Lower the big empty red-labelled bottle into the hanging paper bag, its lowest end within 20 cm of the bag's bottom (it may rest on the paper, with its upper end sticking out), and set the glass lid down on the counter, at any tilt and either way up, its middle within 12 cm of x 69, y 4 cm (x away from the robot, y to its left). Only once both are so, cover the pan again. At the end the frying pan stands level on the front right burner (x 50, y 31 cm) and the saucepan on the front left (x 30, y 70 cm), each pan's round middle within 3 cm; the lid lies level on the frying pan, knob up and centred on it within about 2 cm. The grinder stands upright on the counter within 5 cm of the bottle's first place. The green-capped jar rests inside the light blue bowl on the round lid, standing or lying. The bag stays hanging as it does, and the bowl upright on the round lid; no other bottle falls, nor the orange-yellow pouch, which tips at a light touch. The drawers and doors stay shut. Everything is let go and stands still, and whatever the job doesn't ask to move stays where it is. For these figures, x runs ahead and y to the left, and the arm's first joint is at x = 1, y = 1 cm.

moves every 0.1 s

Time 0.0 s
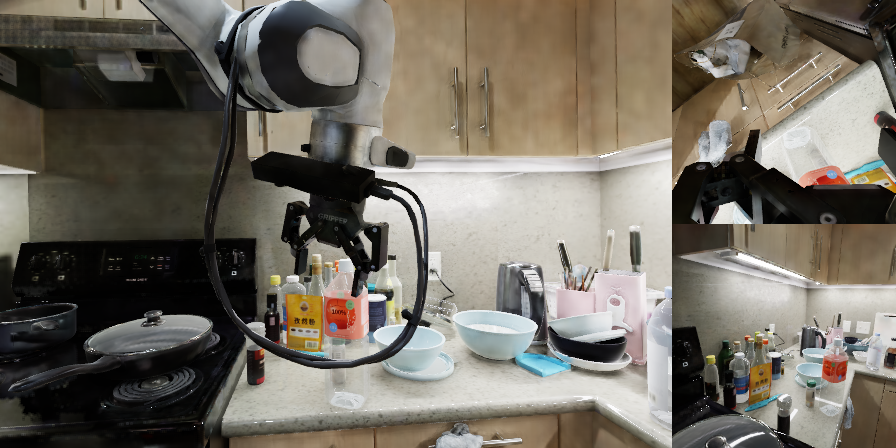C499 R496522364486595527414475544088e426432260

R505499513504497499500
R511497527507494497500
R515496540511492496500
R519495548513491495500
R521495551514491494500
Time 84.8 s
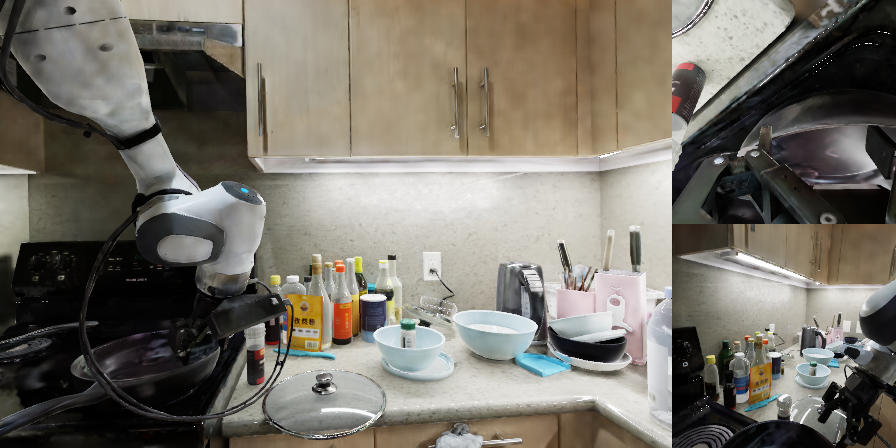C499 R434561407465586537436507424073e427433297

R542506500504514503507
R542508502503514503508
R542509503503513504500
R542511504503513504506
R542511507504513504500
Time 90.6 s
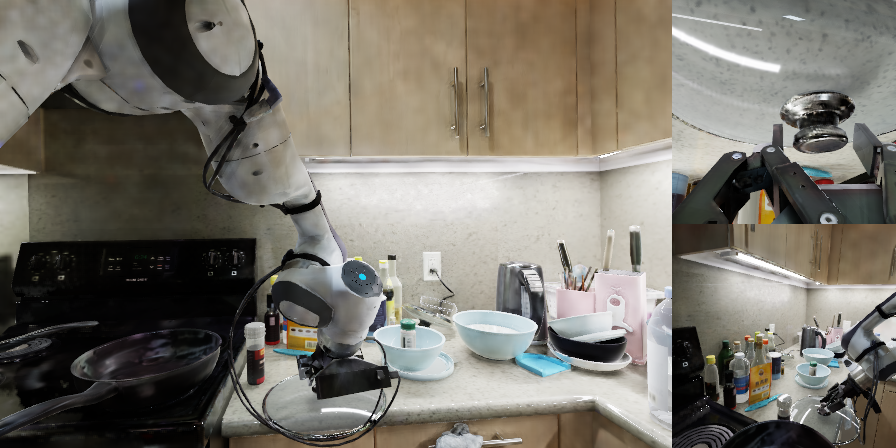C499 R490586431478576562405499468052e457457326

R502505502498501498460
R501504501499501499460
R501504500499501499460
R501504499499501500460
R501504499
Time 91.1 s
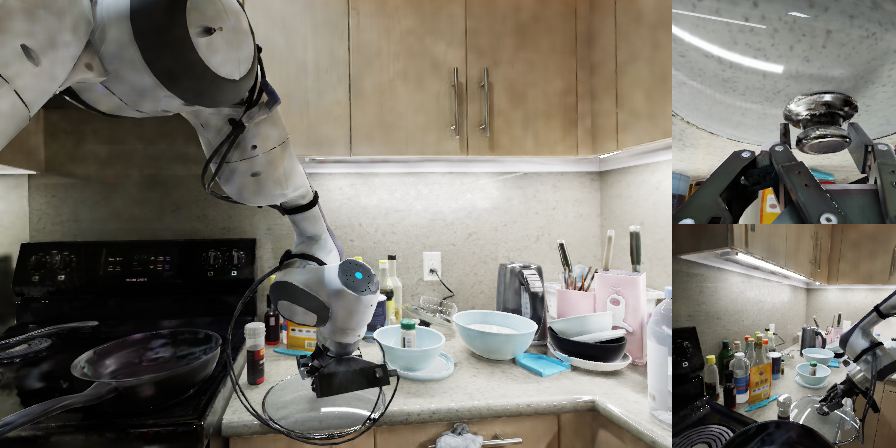C499 R490586432480576561405500469047e456457326

R501504499
R501504498
R501504498
R498486490
R496468482
R491448471
R485428461
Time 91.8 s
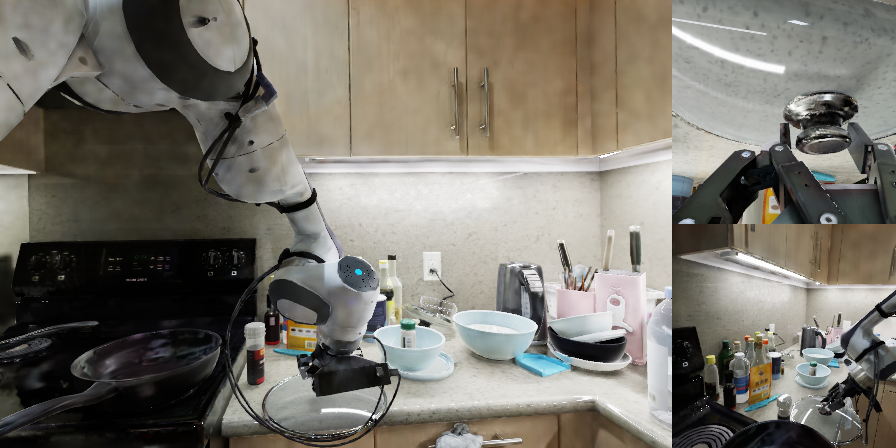C499 R491584429481577560405500470047e455455324

R484431467
R475422464503499502490
R475438470503498503490
R469435464503497504490
R462433457504497506490
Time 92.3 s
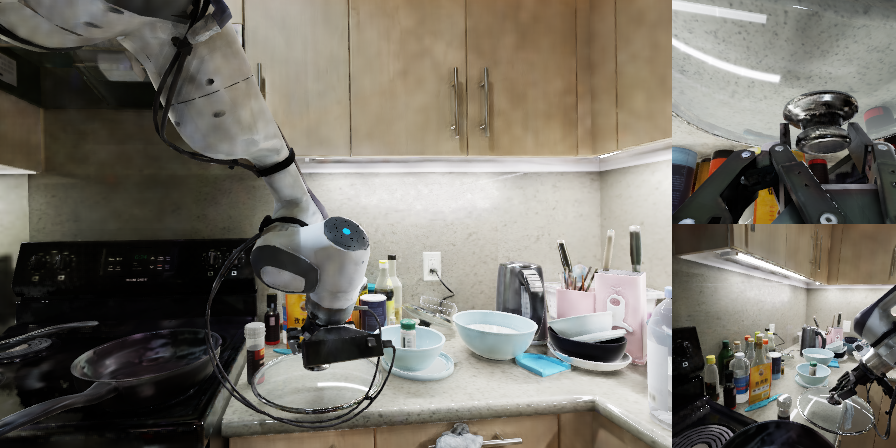C499 R487568421482577561404500472047e446443313

R467443463504497505490
R460438458505498505490
R456444459505498506490
R451448459506498507490
R449452459507498507490
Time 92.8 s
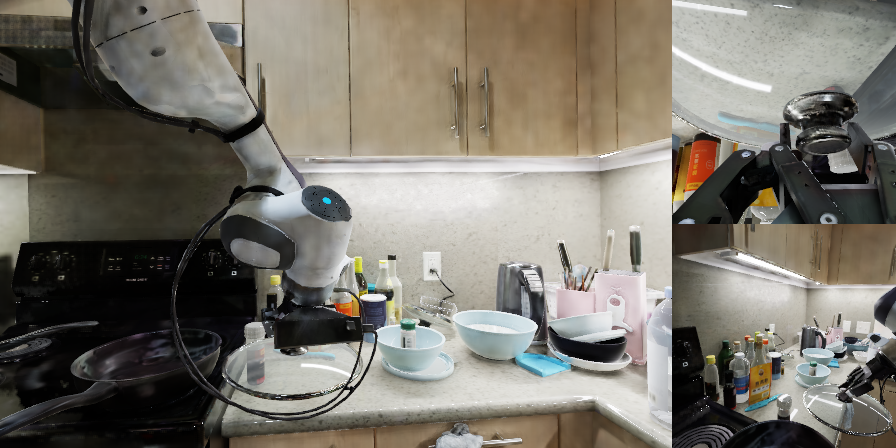C499 R476556410478575563404496471047e437435299

R459459468507499506490
R457463471507499505490
R453465474507498505490
R447465474508497505490
R457468479507497504490
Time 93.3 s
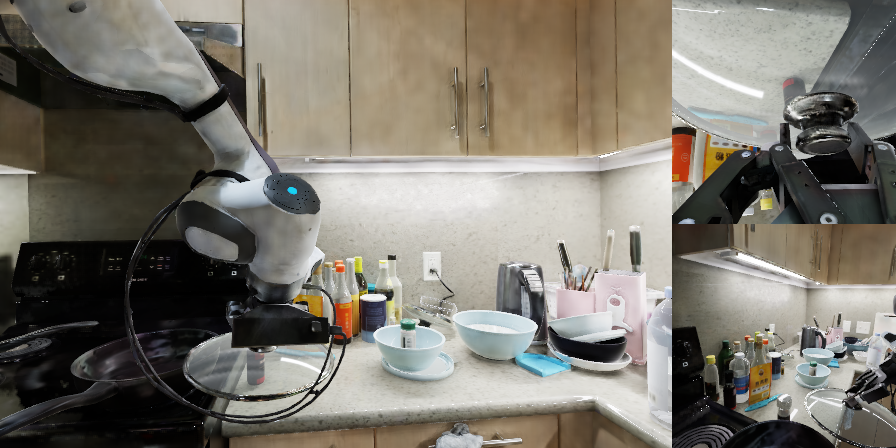C499 R463551403474572565405491471047e428432289

R455468481507496503490
R453468484507495503490
R448468489506494503490
R445468493506493502490
R444469498505492502490
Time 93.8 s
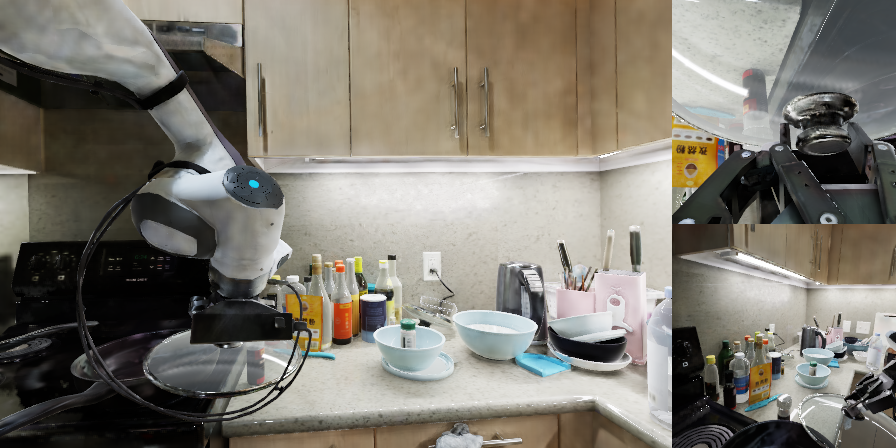C499 R449548400469570564407491466047e423431282

R445471501504492501490
R448473505503491500490
R451475508503491499490
R455476512502491497490
R458476517501491496490
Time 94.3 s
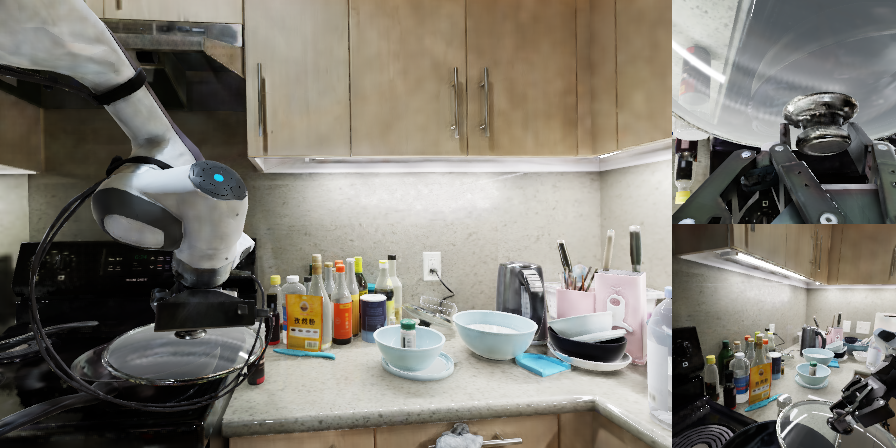C499 R428545404462570560412491454047e419431280

R460477521501490495490
R460480525501490495490
R461484527500489495490
R461487528500489494490
R462490529500489494490
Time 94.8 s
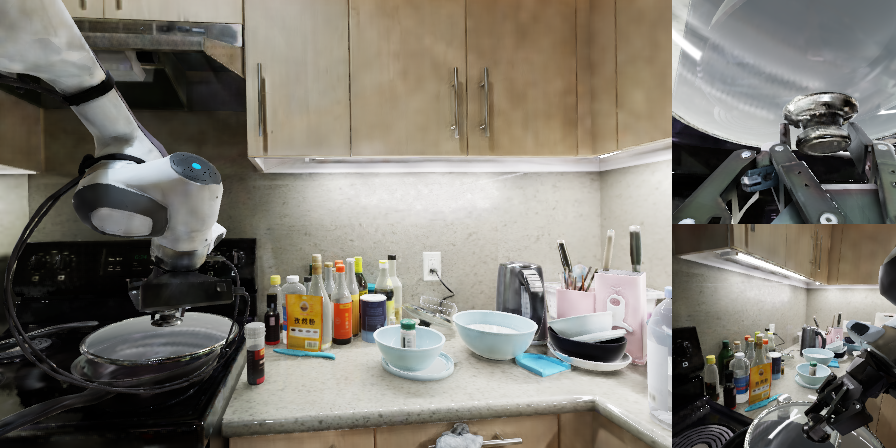C499 R413542412459574553418495443047e419431284

R462492529500489494490
R465499527500490495490
R470505524501492496490
R481504518501495497490
R490507512502497498490
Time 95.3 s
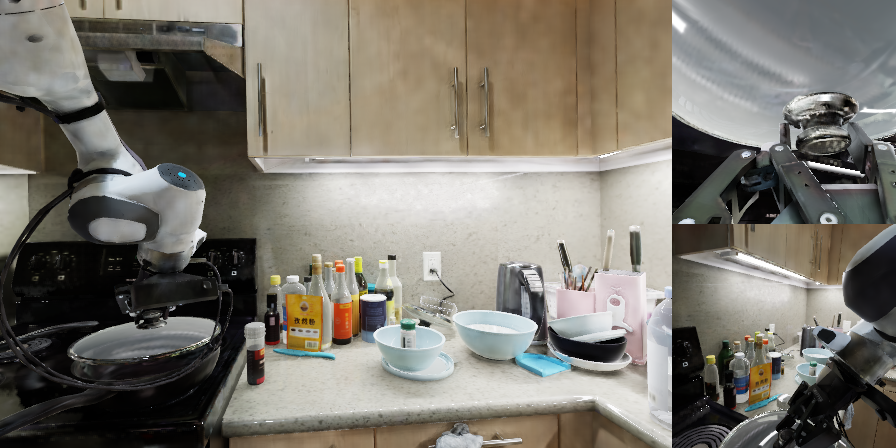C499 R402547419458577547424498435047e421433295

R497506508502498499490
R500502506503498499490
R499500506504498500490
R498497506504498500490
R498495506504498500490
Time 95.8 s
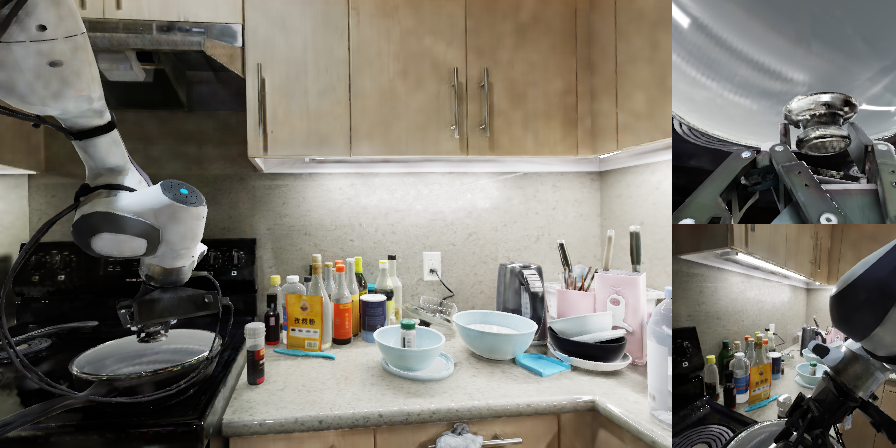C499 R402554420458578546425498434047e423434300

R497492506504499500490
R497493504504499500490
R497496503503499501490
R497498502503499501490
R497500501
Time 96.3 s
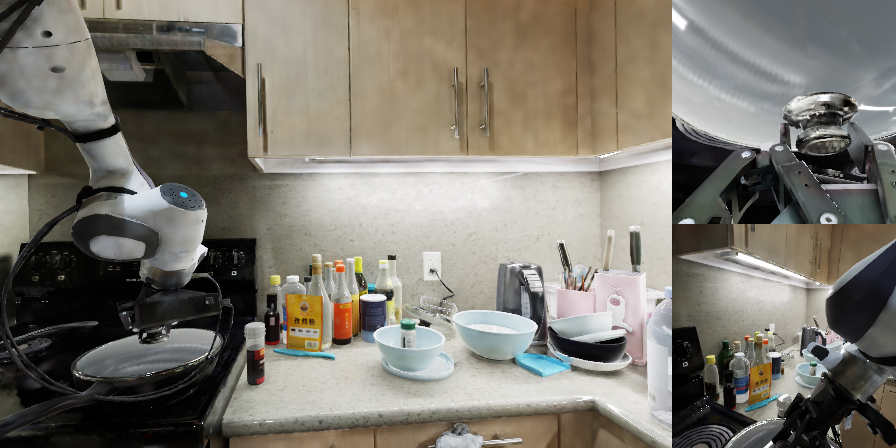C499 R402554421458578547424499435047e423435301

R497500501
R497500501
R497500500
R497499500
R497499500
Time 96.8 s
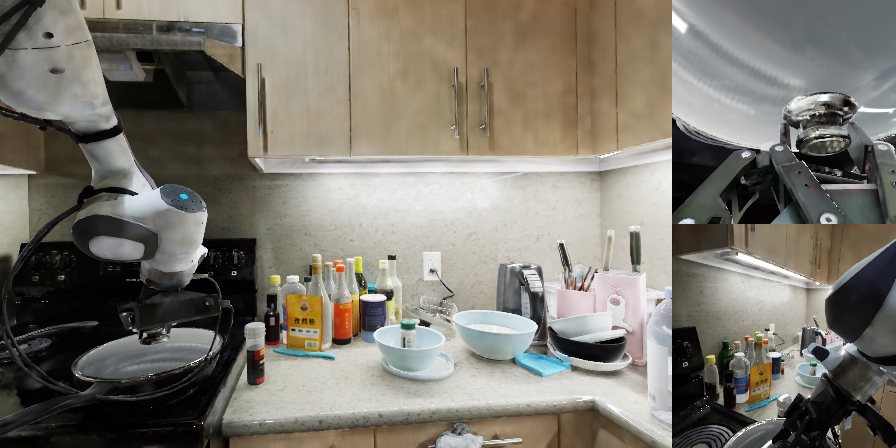C499 R402555421458577548424499435047e423435302

R497499500
R497499500
R498499499
hold
hold
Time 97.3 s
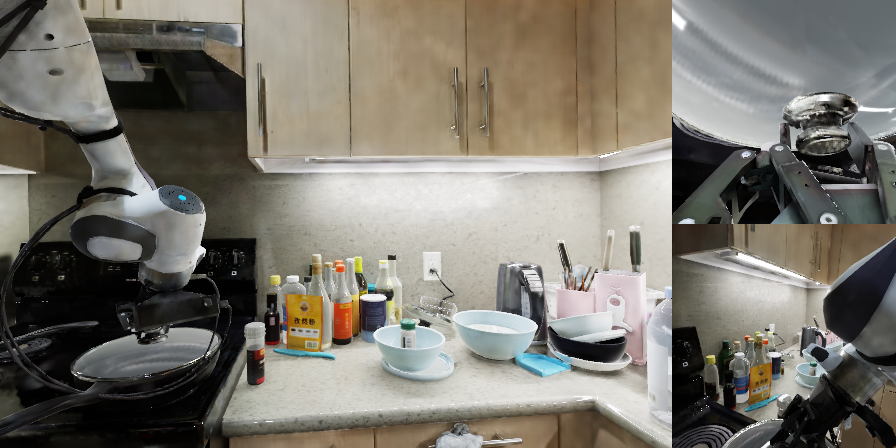C499 R401555421457577548425499434047e423435302

R502500499
R502500499
R502500499
R502500499
R502500499
R502500499
R502500499
R502500499500499499521
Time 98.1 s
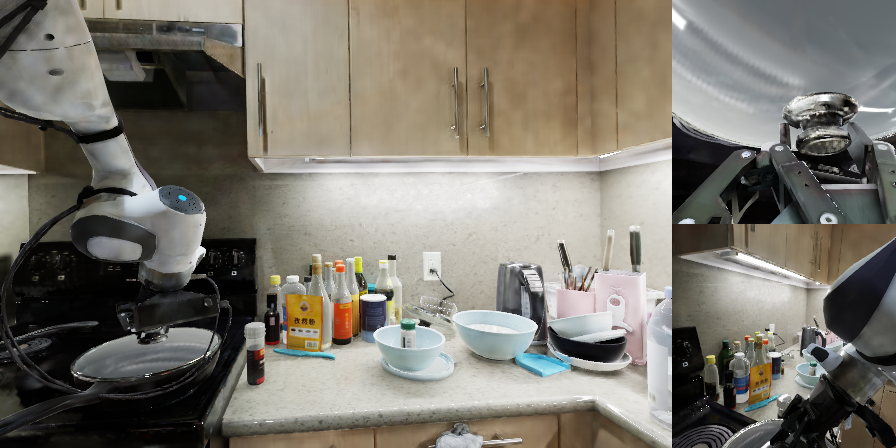C499 R401555421457576548425500434047e423435302

R502500499500499499521
R502500498500499500521
R501500498499500500514
R498500498499501501505
R497500498
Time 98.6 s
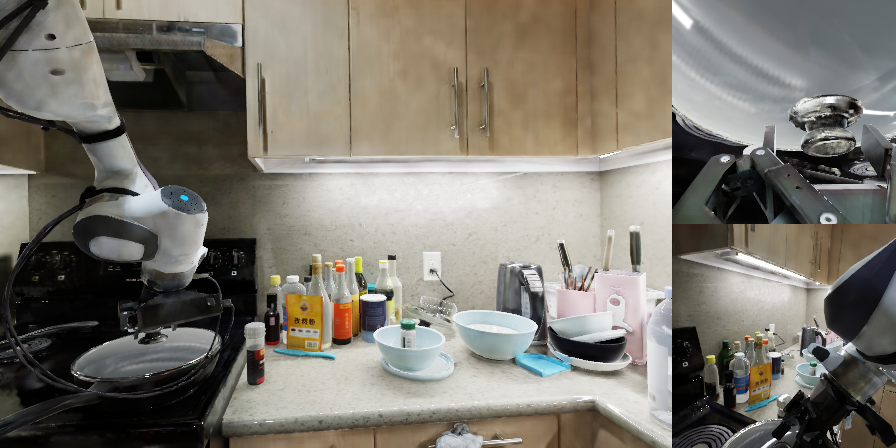C499 R402555421458576548426501433067e423435302

R497499498
R497500498
R497499498
R497499498
R497499498
R498499498
R506486493
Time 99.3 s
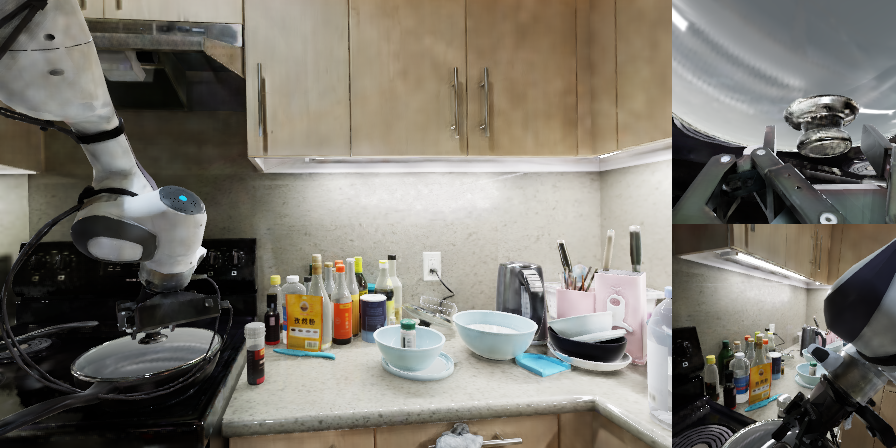C499 R401555421457577548425500434067e423435301

R515473487
R527473481502501502500
R537477475503503503500
R542494474504504503500
R541507475504504504500
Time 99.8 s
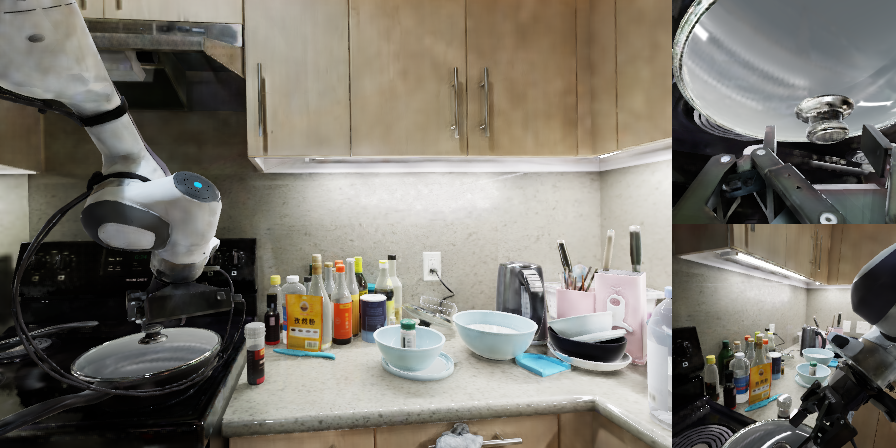C499 R411549415456575550423498437067e422432293

R540517480505503504500
R539521485506502505500
R541519492508500505500
R544518498509499506500
R546512508510497506500
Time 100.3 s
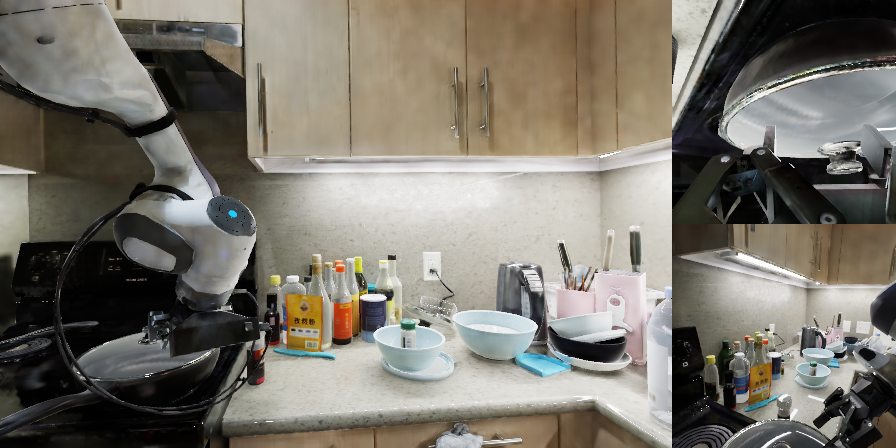C499 R425556408452568555422496438067e426433294

R547507514511496507500
R546501524511494506505
R545497532511493505505
R543499538508492502500
R542502541506493501500
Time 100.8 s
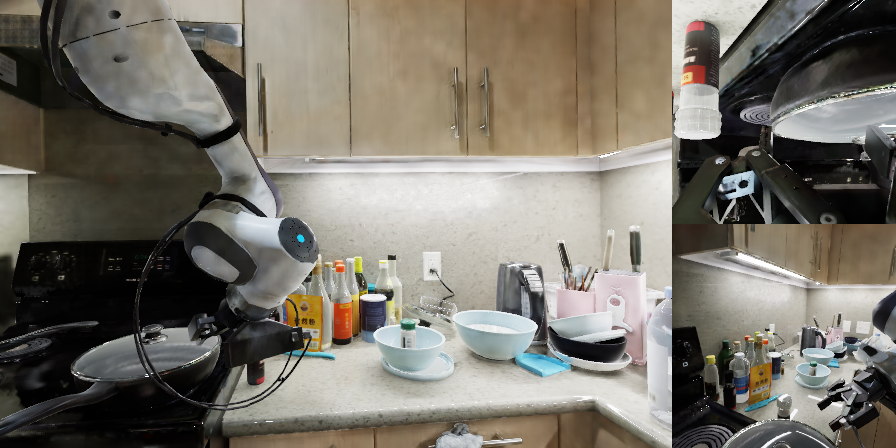C499 R439555412445559559425496434072e434435300

R540507543503494499500
R538511544502494498500
R528511535501496498500
R526512533500497498500
R524511531499498497500
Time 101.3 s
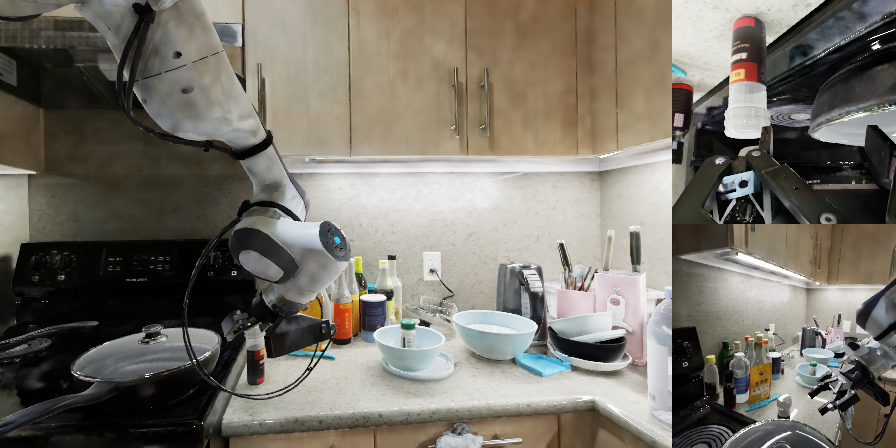C499 R450556424443559557429499430072e442440310

R524510530498498497500
R521508525
R519509523
R518509521499500497500
R517509519499500497500
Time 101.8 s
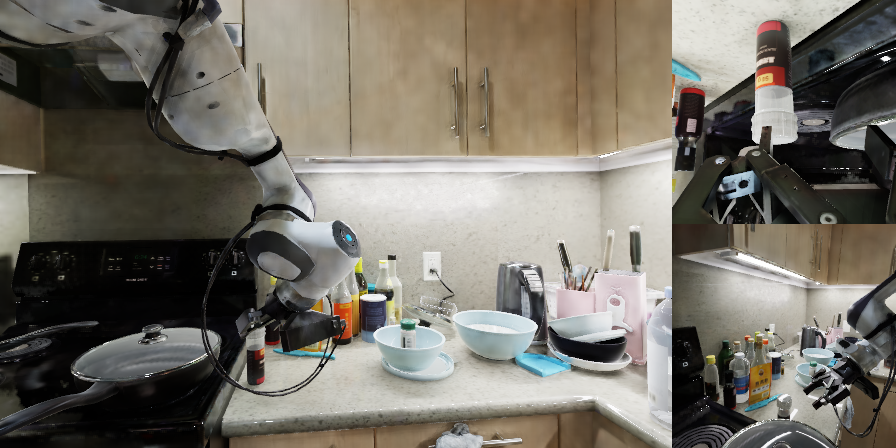C499 R454558430443561555430499429072e445444315

R516509518499500497500
R515509518499500497500
R515509517499500496500
R515509517499500496500
R514509517499500496500
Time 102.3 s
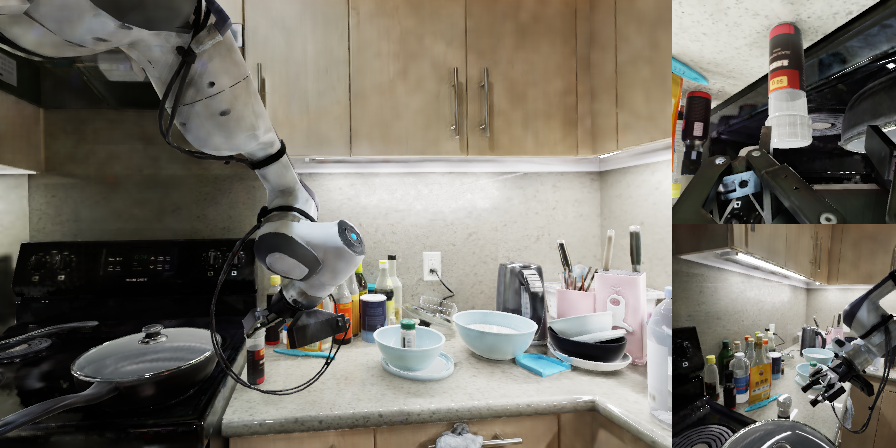C499 R456558433443562554430498428072e446445317

R513508514499501497500
R511508512499501497500
R511507510500501497500
R510507509500500497500
R510507509500500497500
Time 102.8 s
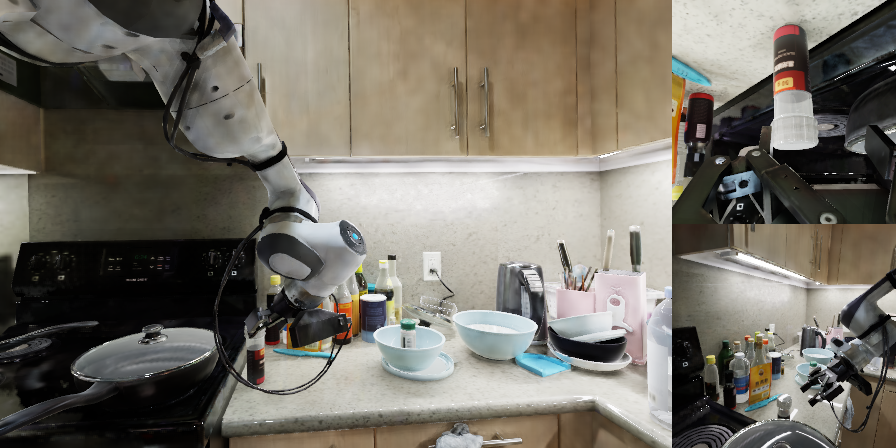C499 R457559434443563553430498428072e447446318

R510506509500500497500
R508506508
R505505506
R502503503
hold
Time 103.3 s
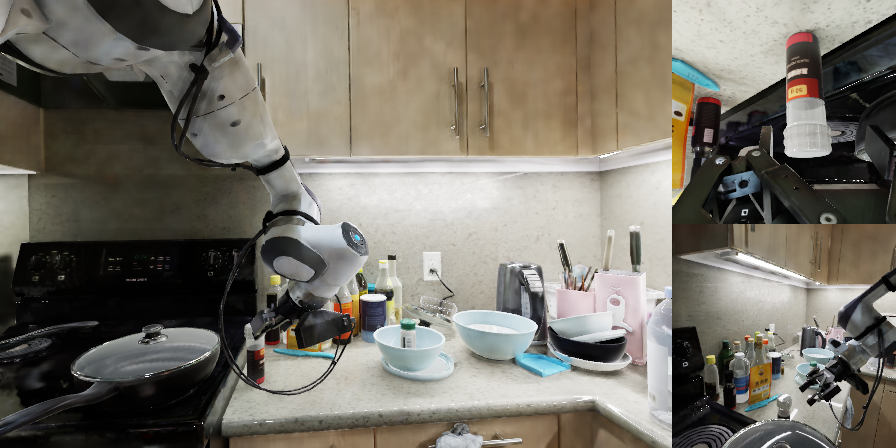C499 R459561436445564553430500428072e448448320

hold
R500498499
R500498499
R500498499
R500499498
R499499498
R499499498
R499499498
R499499499
R499499498
R499499498
R499499498
R499499498
R499499498
R499499498
R492507506
R485516513
R479524520
R476532526
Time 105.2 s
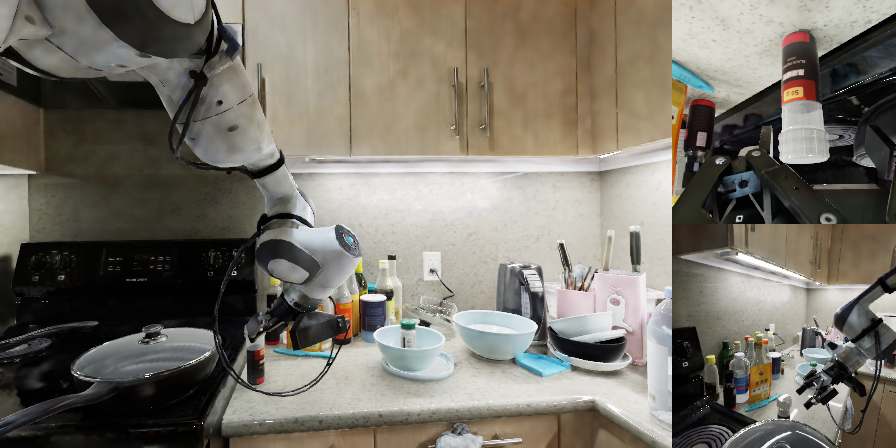C499 R455564438445565552431500427072e447449322

R476534531
R479534535
R486528532502502501500
R491522528503502501500
R495517524503502501500
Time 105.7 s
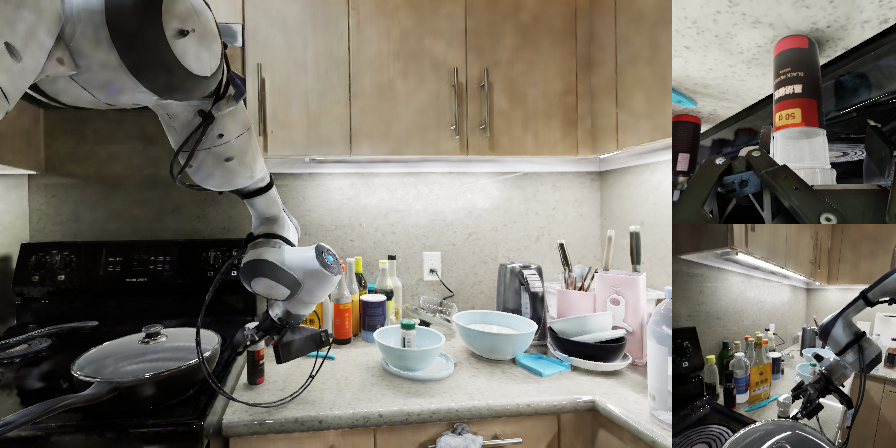C499 R448573444445566551431498427072e447454328

R497513522503502501500
R499510519503502501460
R500508517503502501460
R501506515503502501460
R501505513503502501460
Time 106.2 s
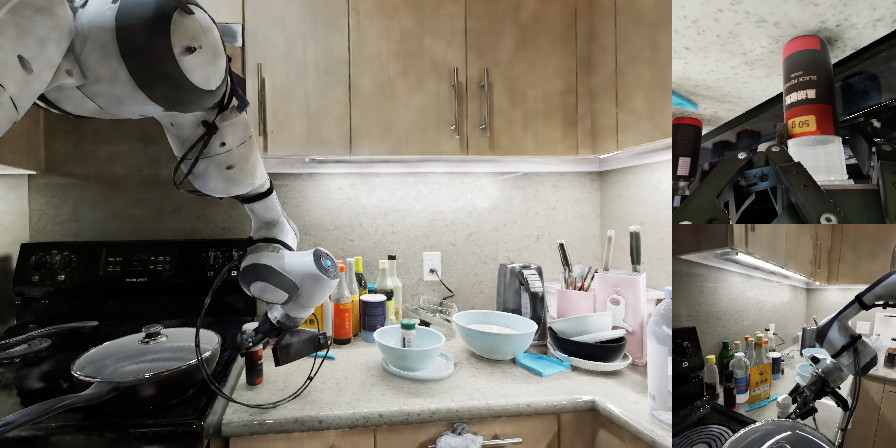C499 R447575446445566551431498428051e447456330

R501505512503501501460
R501506510503500500460
R501506507502500500460
R501506503501500500460
R501506500
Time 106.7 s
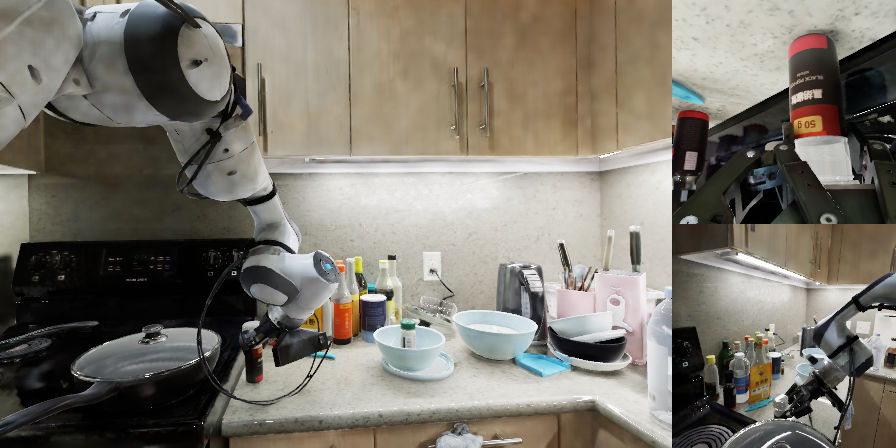C499 R447575450445564554430500429042e448458332

R501505498
R501505497
R501505496
R508494494
R516483492
R527476488
R534470484
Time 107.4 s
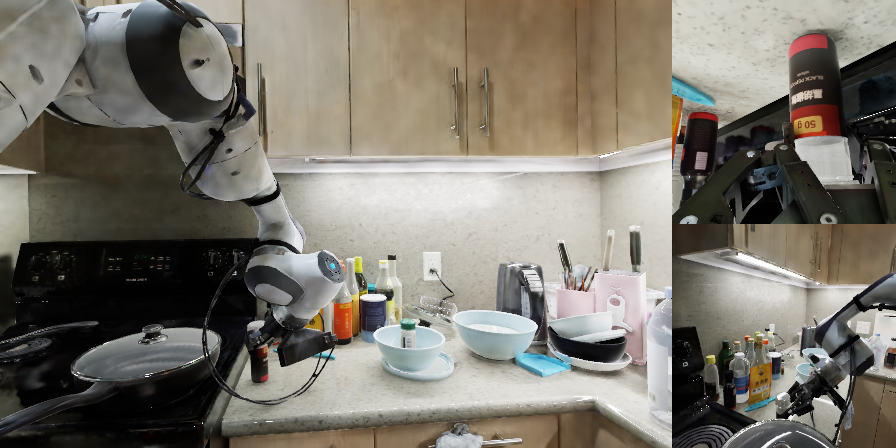C499 R451574450447564555429501430042e449458331

R538470480498499501490
R538471477498499503490
R537478475497499503490
R536484474497499504490
R535488474497499504490
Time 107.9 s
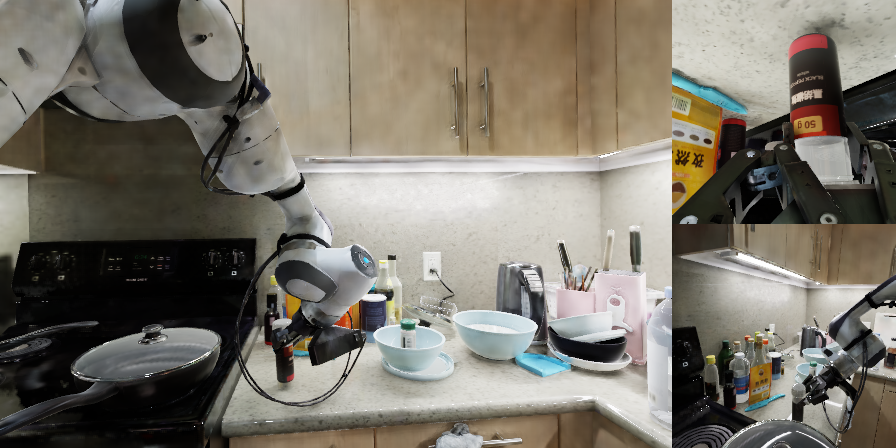C499 R466572444448565556428501431042e453457328

R535489475497499504490
R536488477498499503490
R536488478498498503490
R537486479499498502490
R537484479499497502490
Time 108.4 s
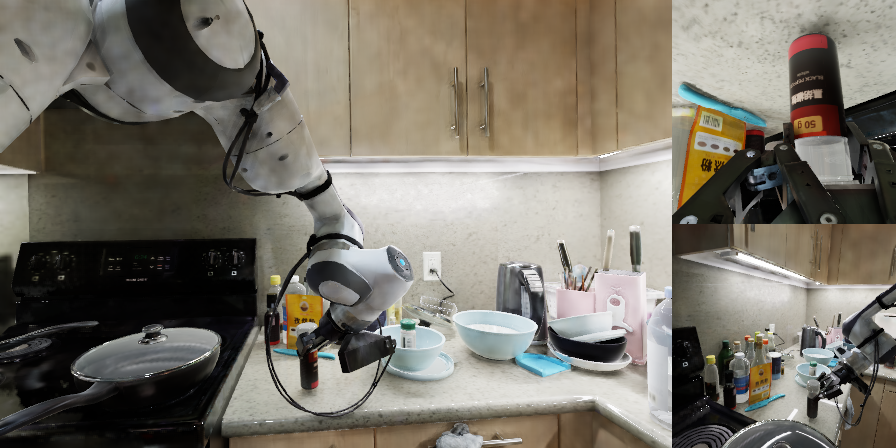C499 R483572436449565556426500433042e458458326

R537481479500497502490
R537479479500497502490
R535483480500497501490
R531487481500497501490
R524490484499496501490
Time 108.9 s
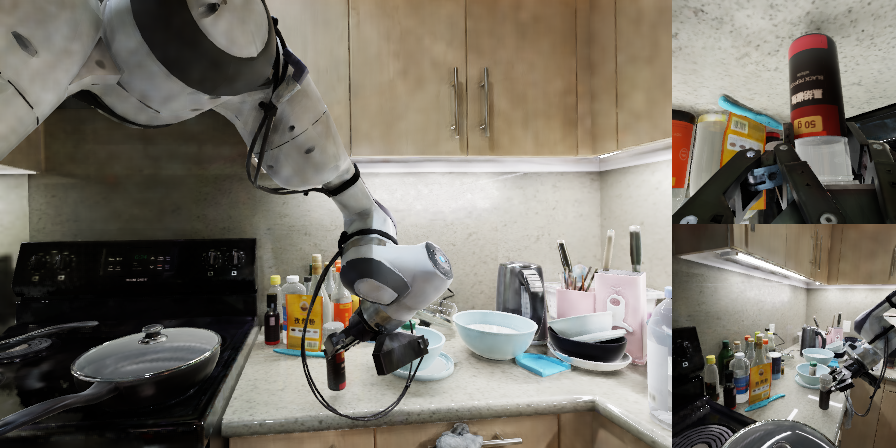C499 R498570430450565557425501433042e463459324

R516495487499496502490
R511498489499496502490
R507500491499496502490
R504498491499496502490
R502496492499497502490
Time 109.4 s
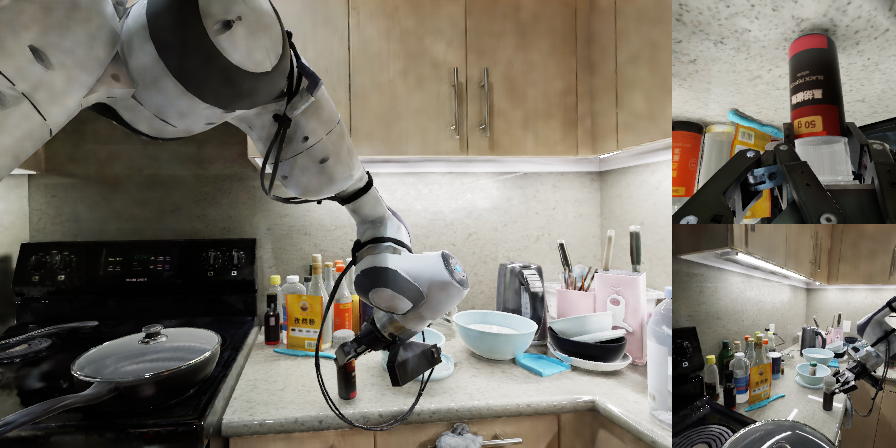C499 R503574429450565557426502433042e466462324

R501495492499497502490
R500496492499497502490
R500499492499497502490
R500501492499497502490
R500500492499497502490
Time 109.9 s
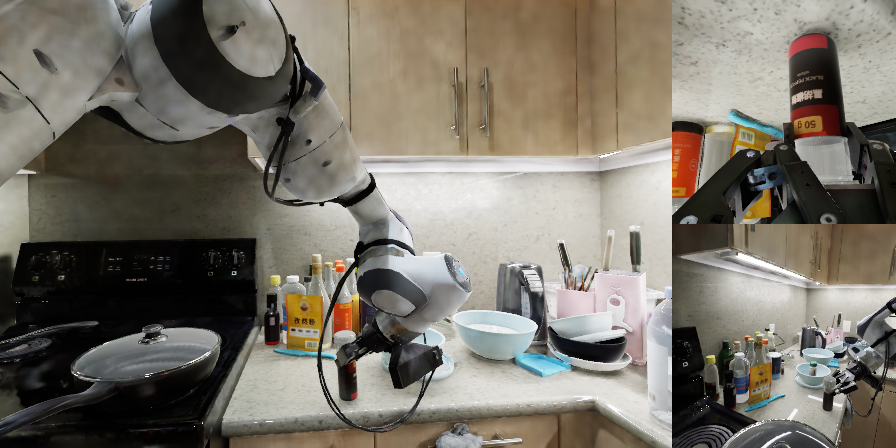C499 R503575429449564557426502433042e466462324

R500500492498497502490
R499500492498498501490
R499500492498498501490
R499500491498498501490
R499500491498498501490
R499500491498498501490
R499500492498498501490
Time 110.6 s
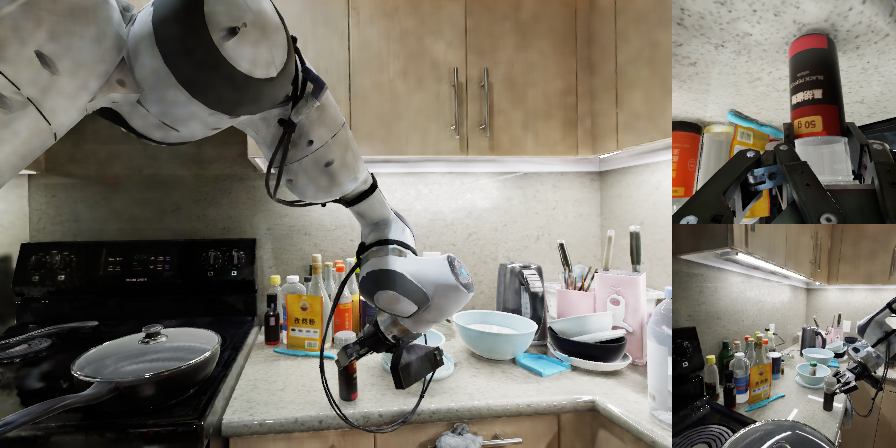C499 R503575428448564557427501432042e467463324

R499500494
R499500496
R499500497
R499500498
R499500498
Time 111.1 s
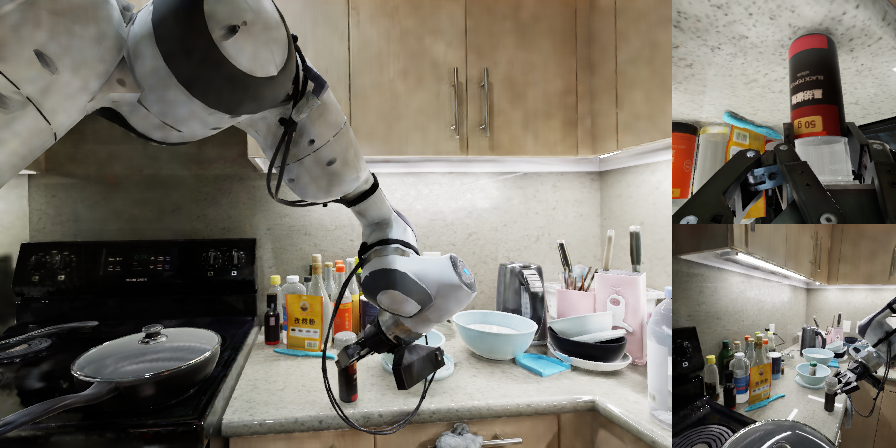C499 R503575427447564556428501431042e467463324

hold
hold
R499500499499500501522
R499500499499500501522
R499500499499501501522
R499498501500501501515
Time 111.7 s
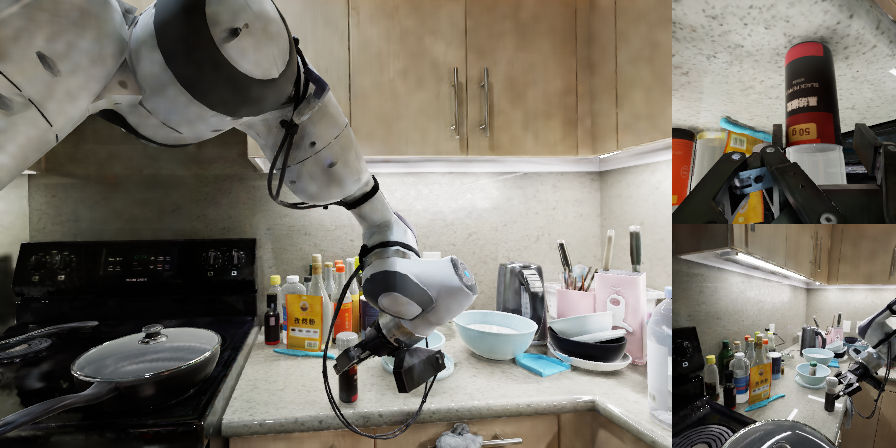C499 R503576426447565554428499431060e467463324

R499495503501501500507
R500493504
R500493504
R500493503
R499493503
R499495502
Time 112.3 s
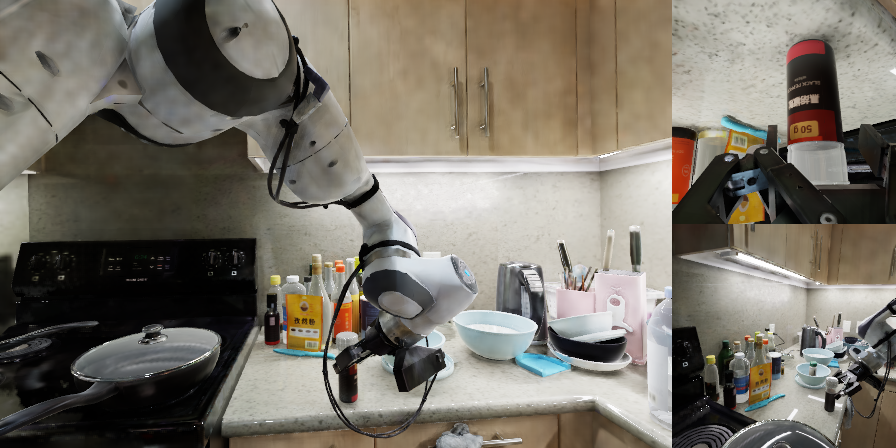C499 R504575426447565555428500431064e467463324

R498496502
R498499501
R505491494
R512482486
R518473479
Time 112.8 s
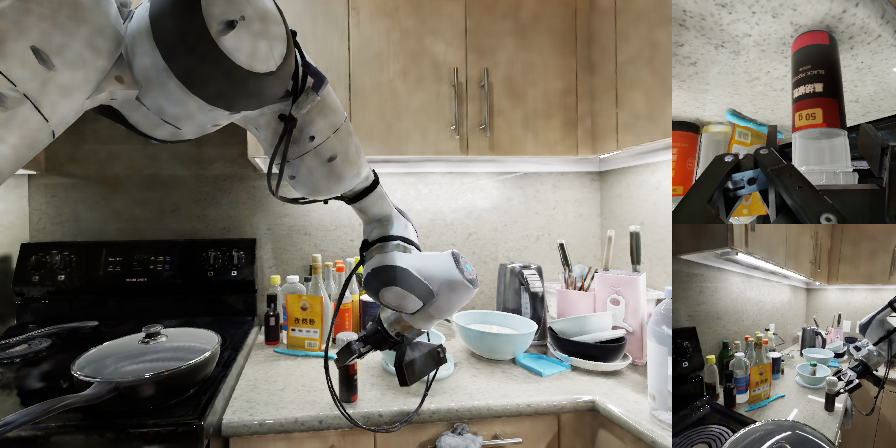C499 R504573427448564556428501431064e467462324

R521468473
R521467469
R519468468
R517470468497498500500
R516471468497498500500
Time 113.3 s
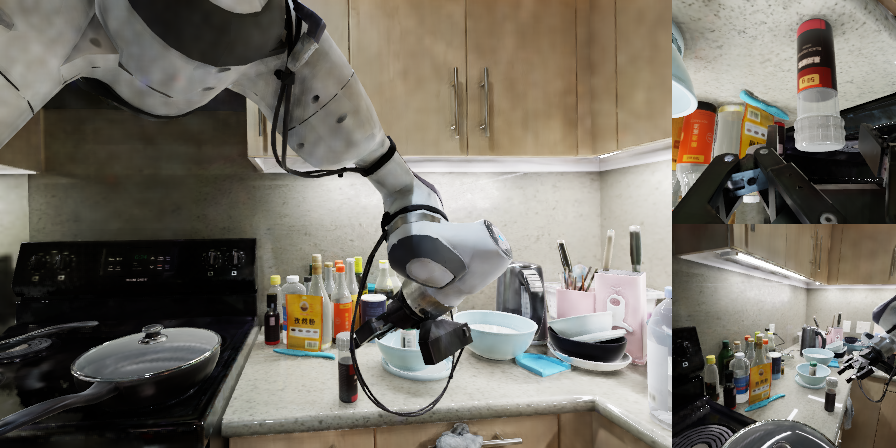C499 R514559419448563558426501432064e467457317

R516471469497498500500
R517471469498498500500
R511481476498498500500
R506491483498498500500
R501500489497498500500
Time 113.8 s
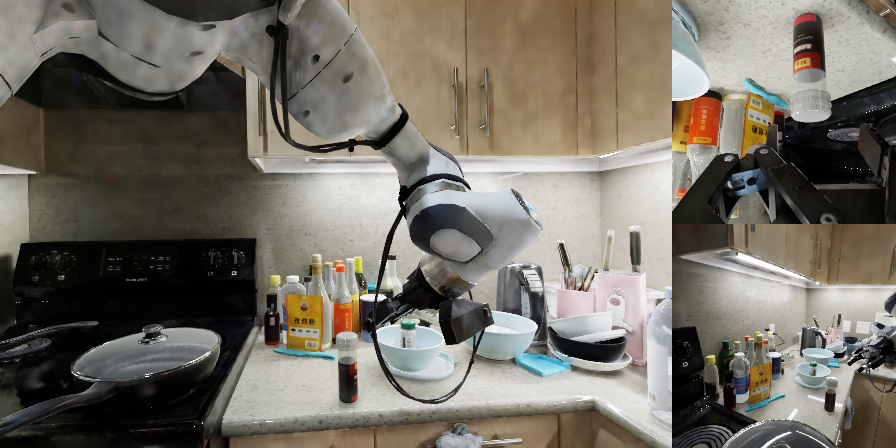C499 R520549412448563558426502433064e466453313

R498504492497498500500
R498505493497498500500
R498505493497498500500
R499504495
R500503496
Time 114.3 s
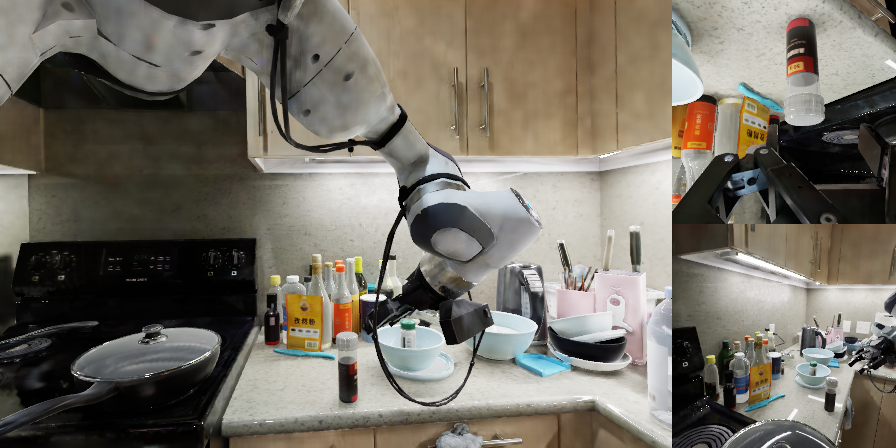C499 R519550410447564556427500431064e466453312

R500502498
hold
hold
hold
hold
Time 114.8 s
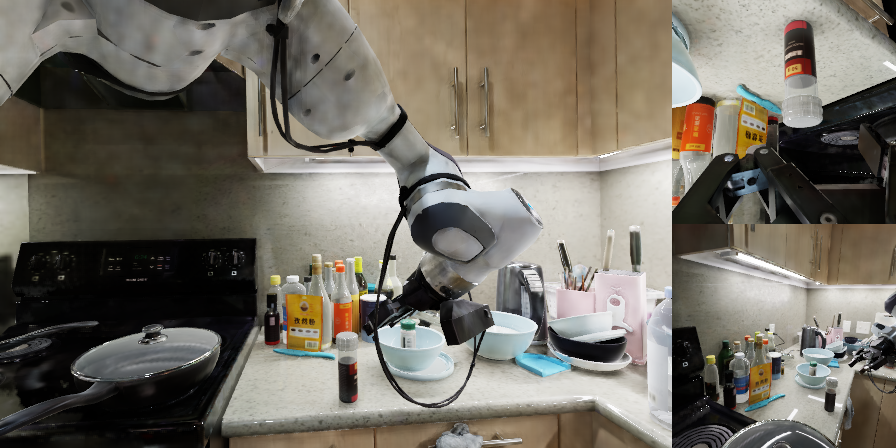C499 R519550410447564555427499431064e466453312

hold
hold
hold
hold
hold
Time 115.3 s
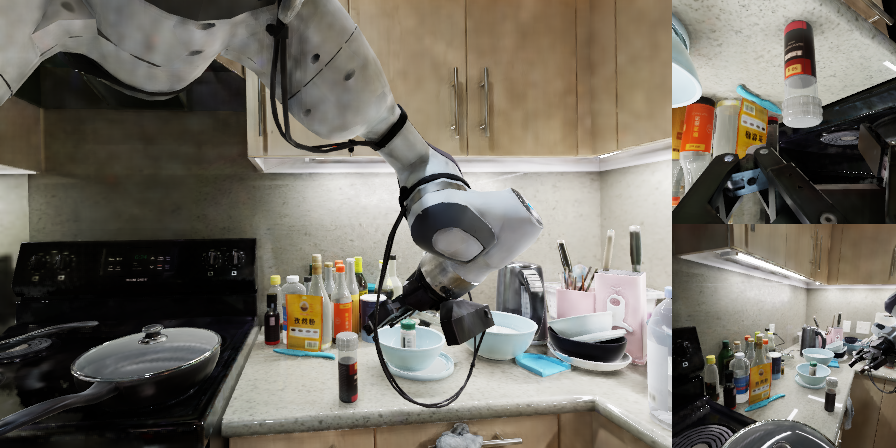C499 R519550410447564555427499431064e466453312

hold
hold
hold
hold
hold
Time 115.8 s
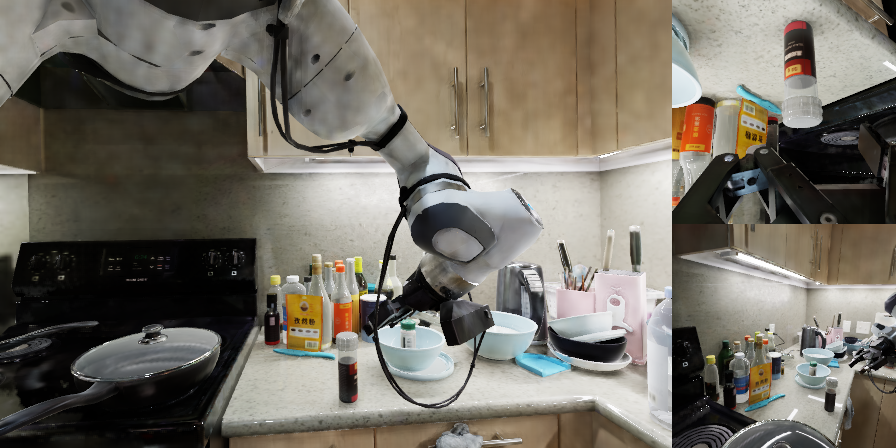C499 R519550410447564555427499431064e466453312

done
